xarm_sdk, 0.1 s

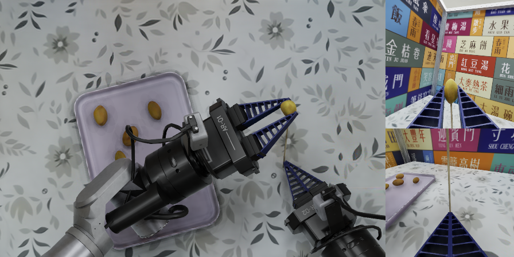R 349 -149 56, 85 49 -19, 50 -87 0, 2. L 393 -121 269, 38 -83 41, -93 -33 17, 22. Camera 134 28 1151, 26 -1 -97, -3 -100 0
right.set_servo_cartesian([349.2, -149.2, 55.7, -180.0, -79.2, 29.8])
right.set_gripper_position(15)
left.set_servo_cartesian([392.9, -120.9, 268.7, 23.2, -63.8, 88.8])
left.set_gripper_position(185)

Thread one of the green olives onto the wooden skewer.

right.set_servo_cartesian([349.1, -149.2, 55.6, -179.9, -79.2, 29.7])
right.set_gripper_position(0)
left.set_servo_cartesian([392.7, -121.8, 262.0, 23.8, -63.8, 88.3])
left.set_gripper_position(139)
